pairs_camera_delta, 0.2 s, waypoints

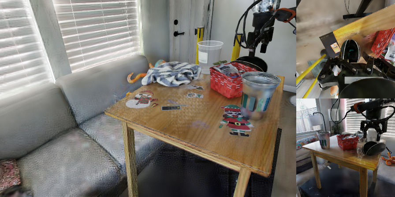R 463 -186 783, 10 88 47, -83 34 -45, 82. Camera 334, -6 -88 -47

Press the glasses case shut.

position x=+17 y=+18 z=-27 rotation rx=+3.0 ry=+1.7 rz=-1.6 grip=+6
